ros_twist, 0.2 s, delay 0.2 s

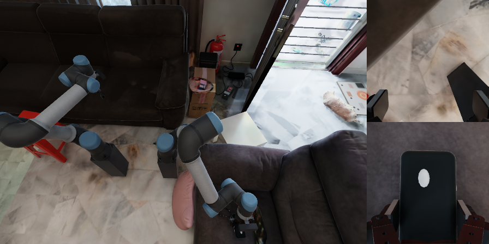R -448 -715 507, -33 -3 -94, -10 100 0, 54. L 328 242 740, -3 0 -100, -68 -73 2, 85. Camera -481 -388 1698, 53 2 -85, 4 -100 0

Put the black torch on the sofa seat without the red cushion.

right_twist: {linear: {x: 0.000, y: 0.000, z: -0.011}, angular: {x: 0.00, y: 0.00, z: 0.00}}
right_gripper: {position: 0.014}
left_twist: {linear: {x: 0.000, y: 0.000, z: 0.000}, angular: {x: 0.00, y: 0.00, z: 0.00}}
left_gripper: {position: 0.085}
